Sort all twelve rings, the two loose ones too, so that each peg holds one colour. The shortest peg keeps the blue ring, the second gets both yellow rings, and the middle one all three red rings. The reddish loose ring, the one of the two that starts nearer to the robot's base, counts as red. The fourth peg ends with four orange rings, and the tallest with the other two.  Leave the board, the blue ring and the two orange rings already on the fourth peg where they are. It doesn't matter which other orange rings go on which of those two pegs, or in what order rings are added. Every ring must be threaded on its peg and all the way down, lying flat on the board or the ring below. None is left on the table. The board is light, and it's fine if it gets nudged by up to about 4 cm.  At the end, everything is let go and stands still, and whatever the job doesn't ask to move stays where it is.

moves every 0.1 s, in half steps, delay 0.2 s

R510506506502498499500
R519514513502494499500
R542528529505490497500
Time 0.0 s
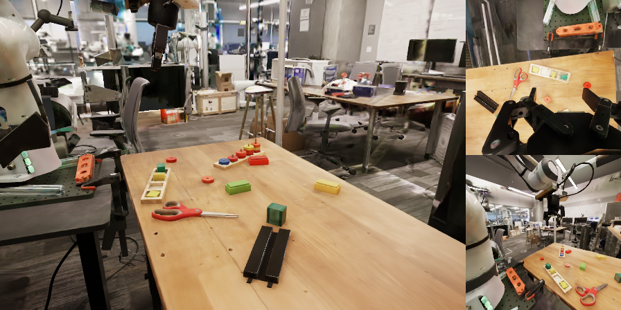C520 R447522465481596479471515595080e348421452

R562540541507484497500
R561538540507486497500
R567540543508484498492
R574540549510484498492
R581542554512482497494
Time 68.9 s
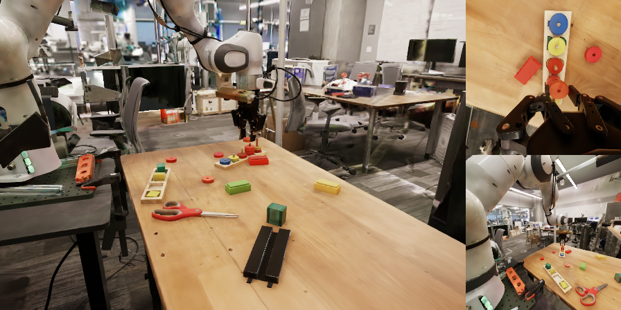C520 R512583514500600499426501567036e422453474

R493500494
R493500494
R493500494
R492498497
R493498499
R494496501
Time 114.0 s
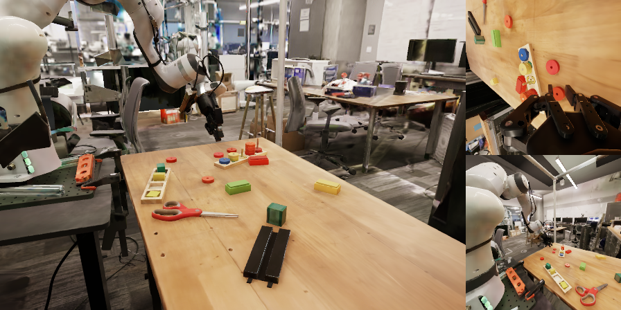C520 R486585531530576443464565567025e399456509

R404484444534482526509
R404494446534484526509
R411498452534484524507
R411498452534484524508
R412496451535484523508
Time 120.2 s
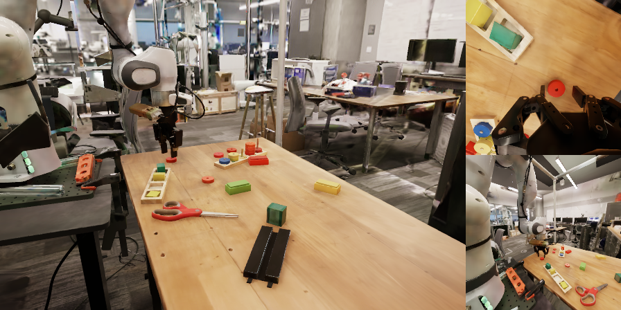C520 R445594505500600499429500571050e397432475

R511526508
R511522508
R513518509
R513516509
R513516509
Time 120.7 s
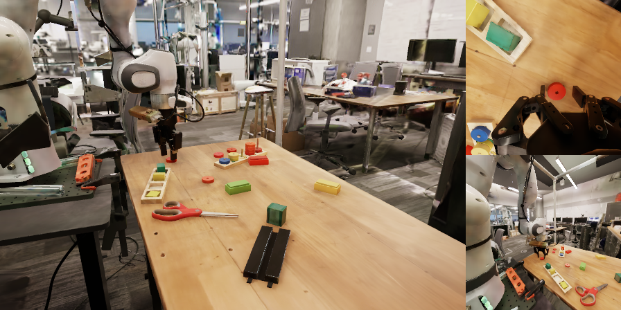C520 R444596505500600499429500571050e399433476

R510516506
R506514504501498502474
R504508503501498502474
R503502501501498502477
R500498500500498500485
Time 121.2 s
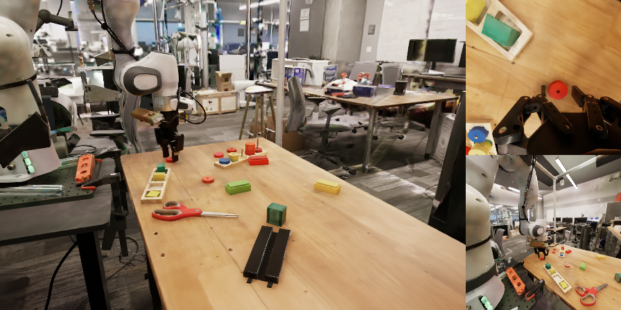C520 R446598506500600500429500571044e401435477

R499498498500498500489
R496496497500498500489
R498496496500500500489
R498496496
R496496497
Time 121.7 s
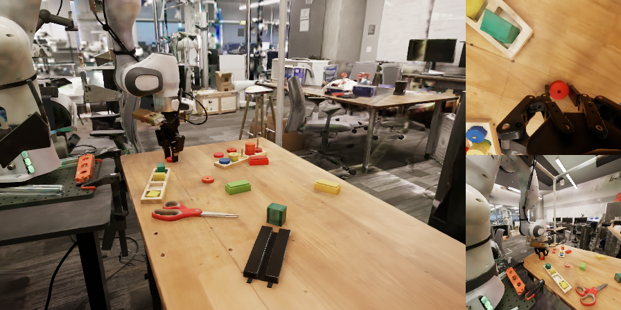C520 R446599506500600499429500570036e402435477

R497496499
R496496500
R496496500
R496496500
R496496500
R497496499
R497496499
R497496499
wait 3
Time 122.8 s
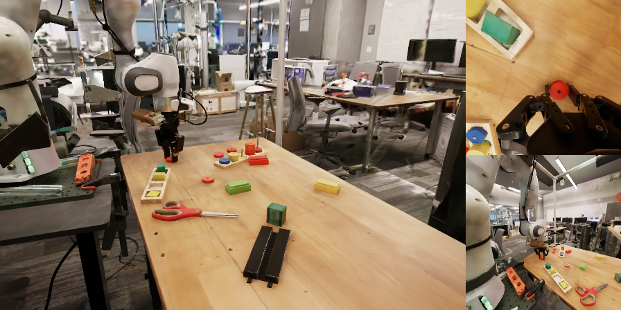C520 R446599506500600499429500570036e402435477

hold
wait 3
R500488500
R500474500
R500446500
R499422498
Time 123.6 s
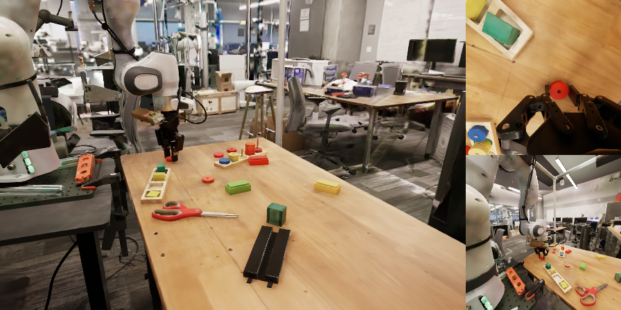C520 R446598506500600500429500570036e400434476

R529406495
R557398495
R580422495
R593448500
R597474503500496504490
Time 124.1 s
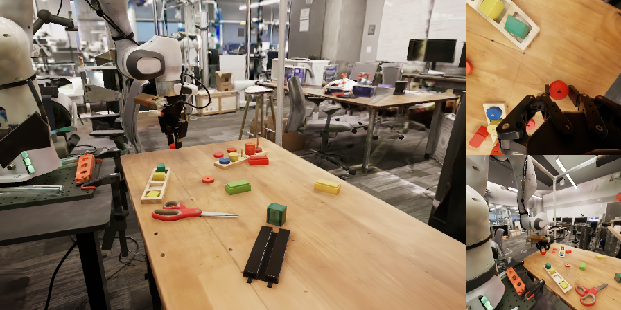C520 R451584506501600500430501571036e393429471

R569496505499496507490
R572510508499496507490
R581518508499496507490
R596520510499496507490
R579522507499494507490
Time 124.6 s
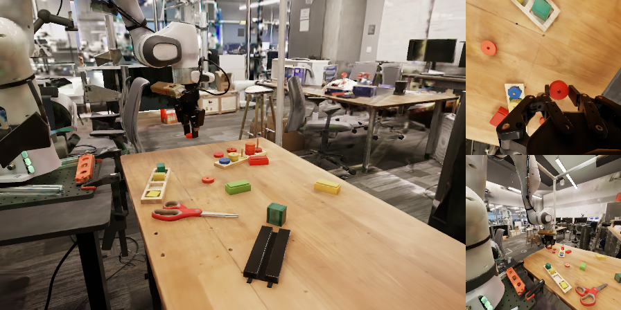C520 R465577505502600500430502572036e393428469

R583522507499494507490
R588524507499494507490
R599522508500496504490
R579522507500496504490
R580524506498494505490
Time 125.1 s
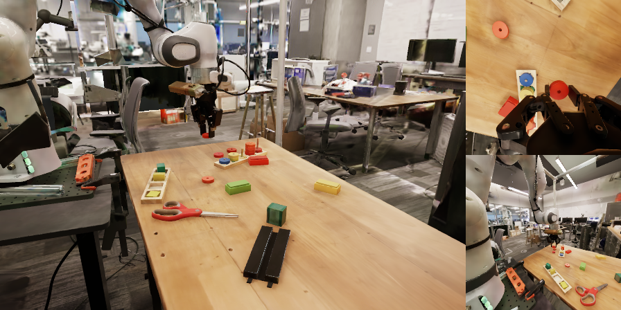C520 R480577506502600500430501572036e400432470

R583524507499494507490
R590522508499494507490
R572522508498494505490
R565530507498494505490
R554534507498494505490
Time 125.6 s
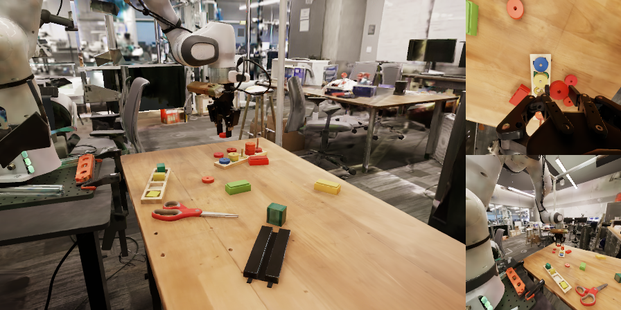C520 R494577506502600500431501572036e407437471

R552536506498494505490
R547534506498494505490
R537538504498494505490
R529538504498494505490
R520540504498494505490
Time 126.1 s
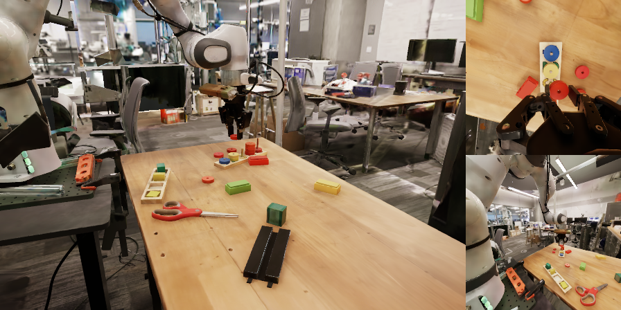C520 R502579506502600500431501572036e413442472

R515538504498494505490
R512538503498494505490
R511538504498494505490
R510536502500494504490
R508530503499494503490
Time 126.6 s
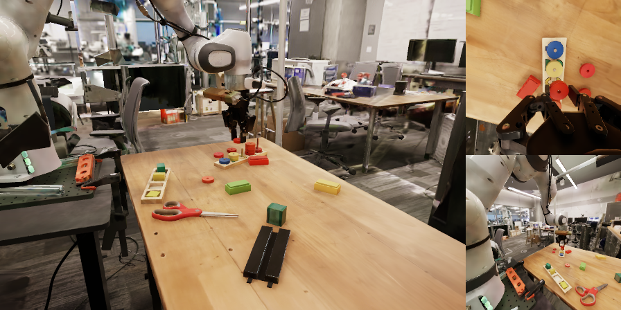C520 R504582507501600500431501572036e416445472

R508526503499494503490
R509522505499494503490
R509520505499494503490
R509520505499494503490
R509520505499494503490
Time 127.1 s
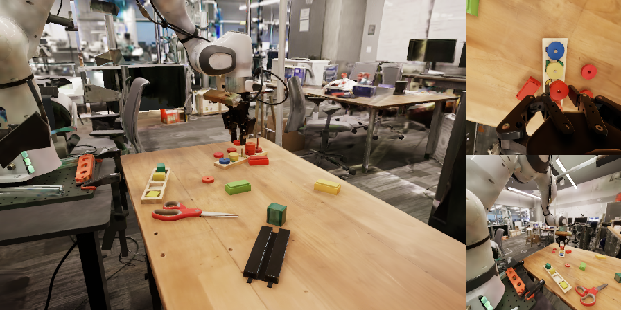C520 R504584506500600500431500572036e417446472

R506514504
R502508504
hold
R496496502
R496494502
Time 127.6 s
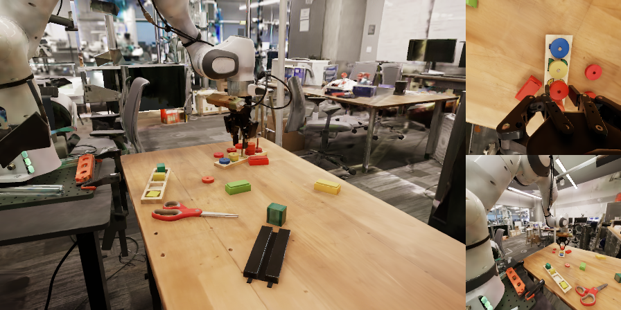C520 R506587507500600500429500570036e419449473

R496494500
R496496500
R496496500
R496496500
R496496500
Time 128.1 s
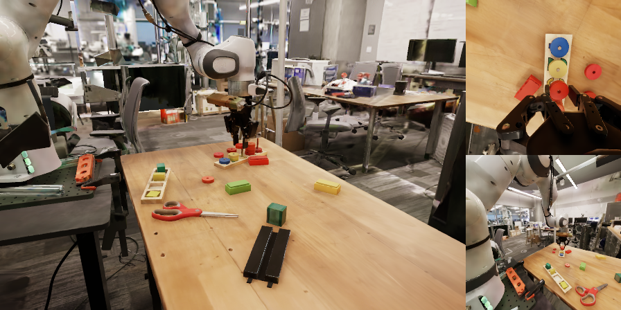C520 R506587507499600499429500570036e419449474

R496496497
R496496497
R496496497
R495496498
R496498500
R495500498
R496500500
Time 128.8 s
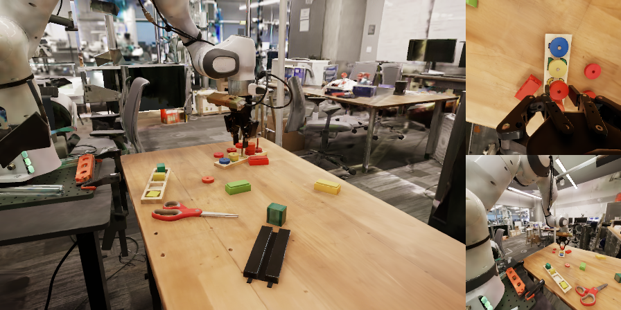C520 R506586507499600500429500570036e419449474

hold
hold
hold
hold
hold
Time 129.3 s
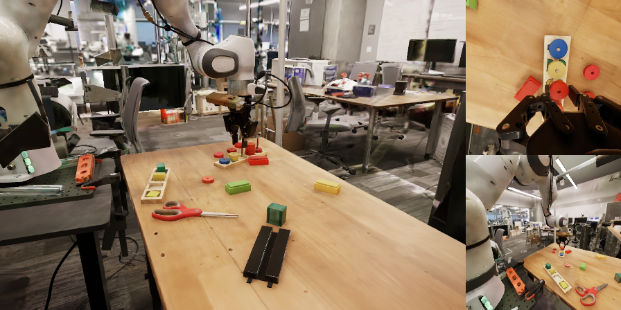C520 R505586507499600500429500570036e419449474

R504502503
R506504504
R509506505
R512506506
R514508507
R515510508
R515512508
R516512506
R516512506
R516512506
R516512506
R516512506
R513512505
R511512504
R508508503
R504504500
hold
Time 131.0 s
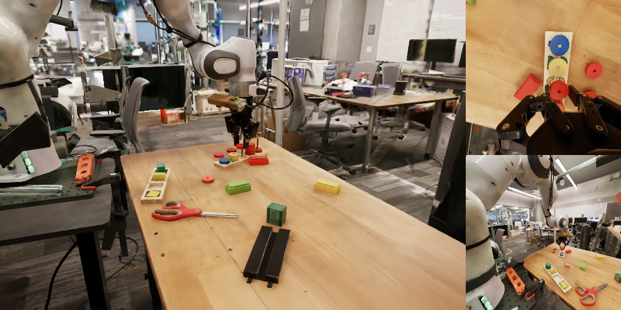C520 R507587508499600500429500570036e420450474

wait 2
R497498499
R497498499
R497498499
R497498499
R497498499
R497498499
R497498499
R497498499
R497498499
R497498499
R497498499
R497498499
R497498499
R497498499
R497500499
R497502499
R497508499
R497514499
R497514499
R497520499
R497526499
R497528499
R497534499
R497540499
R497540499
R497546499
R497552499
R497552499
R497552499
R497552499
R497552499500500500514
R497552499500500500509
R497552499500500500509
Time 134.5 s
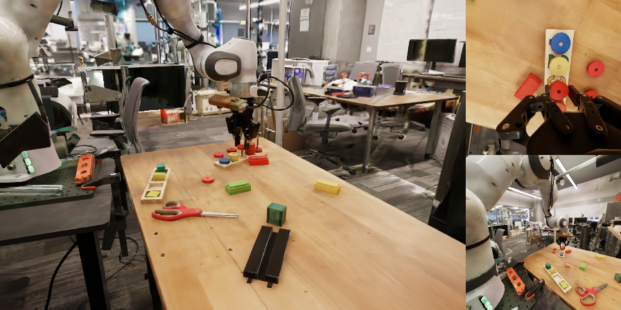C520 R507588508499600500429500570036e420451474

R503542501
R513520505
R516500506
R516488506
R510490502
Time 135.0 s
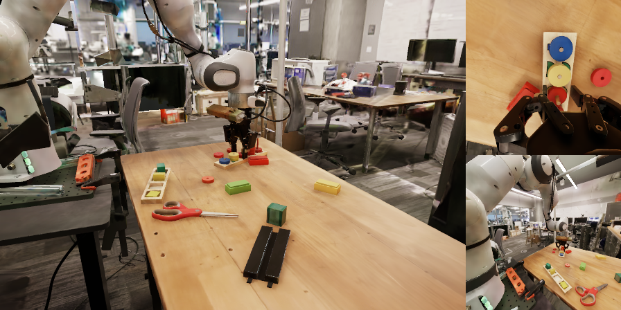C520 R505596507498600499429499570044e423454475

R504494500
hold
hold
hold
hold
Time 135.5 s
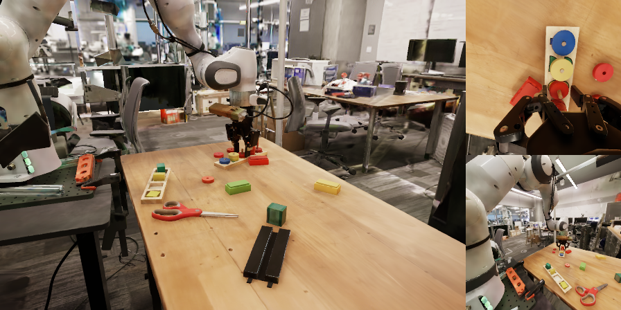C520 R507595508499600500429500570044e423454475

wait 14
R493484499
R488468497
R488440497
R489416496
R464420513
R439434529
R433458532
R422484535497500504506
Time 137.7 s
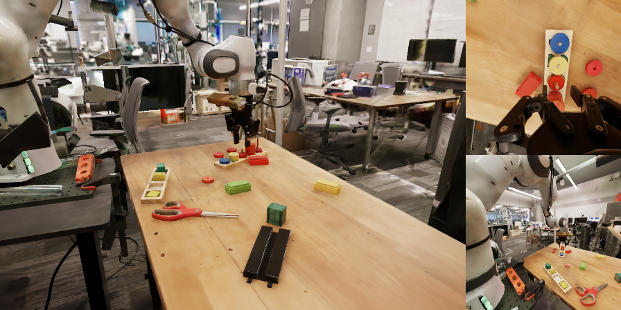C520 R506585509501600500429501570044e418449474

R418502532497500504506
R421512533
R438510527
R458518520
R475522512
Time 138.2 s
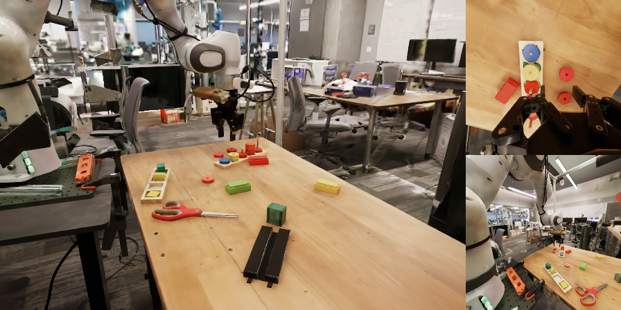C520 R493583515498600500429499570050e412443475

R485526510
R489526510
R494526512
R500524513
R503526512
